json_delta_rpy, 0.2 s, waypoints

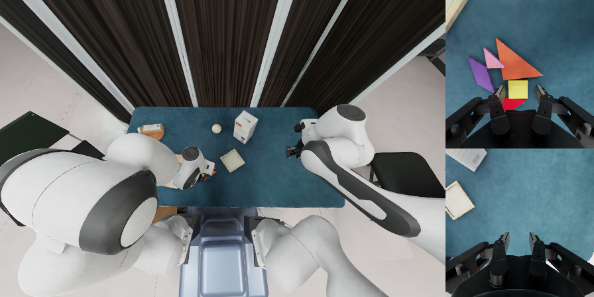R 358 -336 244, 0 0 -100, 6 -100 0, 36. L 309 137 21, -1 0 -100, -98 21 1, 54. Camera 104 2 879, 40 1 -92, 3 -100 0

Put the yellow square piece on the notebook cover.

{"right": {"position": {"x": 0.1, "y": 0.0, "z": 0.0}, "rotation": {"roll": -0.1, "pitch": 0.0, "yaw": 0.0}}, "left": {"position": {"x": 4.0, "y": -3.6, "z": -9.0}, "rotation": {"roll": -0.4, "pitch": -0.3, "yaw": -0.1}}}
